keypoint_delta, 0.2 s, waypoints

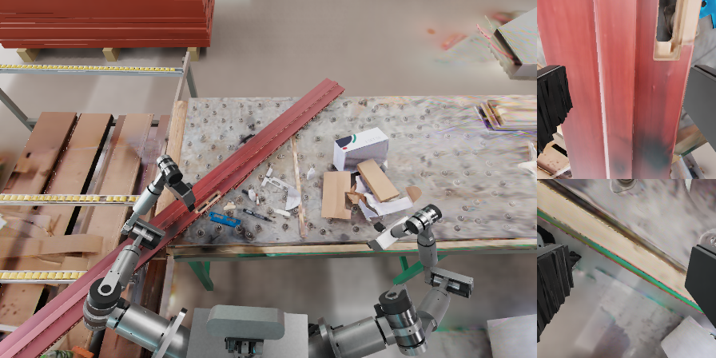R 441 1121 435, -1 97 24, 82 -13 55, 72. L -327 1143 597, 2 100 1, 74 -1 -67, 72. Camera 1238, 1 85 53, 100 -2 0

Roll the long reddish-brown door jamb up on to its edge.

R500500500 L501500501495500501501500495
